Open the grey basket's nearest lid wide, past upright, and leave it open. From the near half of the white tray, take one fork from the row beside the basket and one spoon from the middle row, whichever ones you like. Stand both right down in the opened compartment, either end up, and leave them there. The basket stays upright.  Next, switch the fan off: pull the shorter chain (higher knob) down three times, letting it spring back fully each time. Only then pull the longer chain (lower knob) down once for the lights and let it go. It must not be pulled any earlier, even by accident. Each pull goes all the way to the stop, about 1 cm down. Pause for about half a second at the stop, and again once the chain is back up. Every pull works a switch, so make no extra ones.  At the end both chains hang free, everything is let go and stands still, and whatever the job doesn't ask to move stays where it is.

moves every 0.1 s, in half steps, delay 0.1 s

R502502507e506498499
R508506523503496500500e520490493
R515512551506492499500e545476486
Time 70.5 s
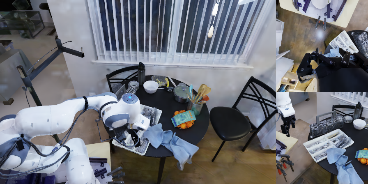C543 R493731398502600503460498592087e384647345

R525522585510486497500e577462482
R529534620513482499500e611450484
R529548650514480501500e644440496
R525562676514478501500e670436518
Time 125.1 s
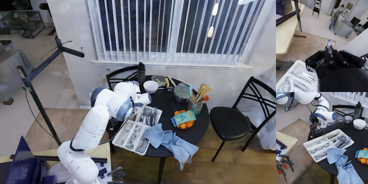C543 R445781503414550514501475597016e467667411

R465456551480536545490
R476462537484526535490
R479466532486522532490
R482466529486520529490
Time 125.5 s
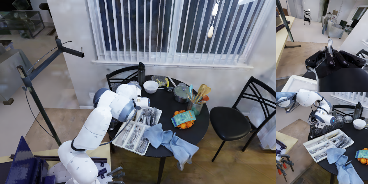C543 R440778510410536526521483596016e469670412

R482466529486520529490
R486470519487516525490
R488472516489514522490
R489474515489514522490
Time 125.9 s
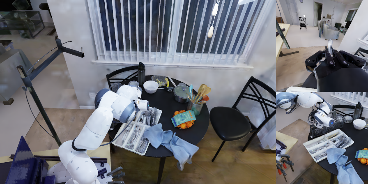C543 R437777515410528532531489595016e470672413

R488474513489514522490
R488476513489514522490
R487478511490514520490
R489478509491512519490
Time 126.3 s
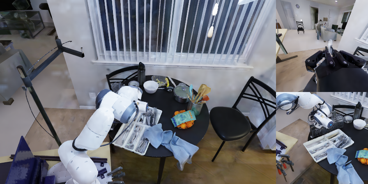C543 R436776518410522538537494593016e471674413

R492480501492510514490
R494482498492506511490
R498482496492504507490
R498482496492502507490
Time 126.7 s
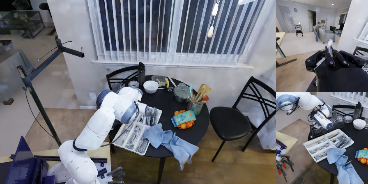C543 R435775519410518540541496591016e472675413

R498482496494502505490
R498482496494502505490
R499484494495502504490
R500490493
